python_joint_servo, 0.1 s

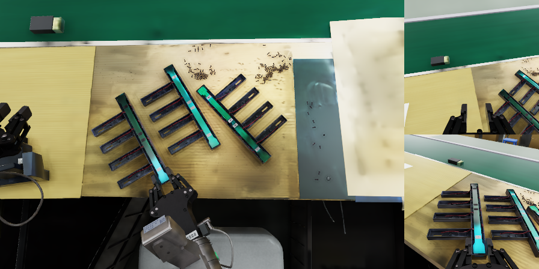R joints -14 3 -37 -88 -10 5 -10, 386 74 41, 83 45 -35, 49 -87 6, 23. L joints -47 79 76 -124 -88 9 36, 472 273 201, 81 -14 -56, -16 -99 2, 28. Camera 360 -38 612, 19 6 -98, 1 -100 -6
right.servo_j([-0.251, 0.048, -0.649, -1.536, -0.180, 0.092, -0.183])
right.gripper.move(0.023)
left.servo_j([-0.827, 1.375, 1.335, -2.163, -1.529, 0.165, 0.636])
left.gripper.move(0.028)

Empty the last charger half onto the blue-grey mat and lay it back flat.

right.servo_j([-0.198, 0.072, -0.675, -1.440, -0.077, 0.011, -0.187])
right.gripper.move(0.000)
left.gripper.move(0.029)
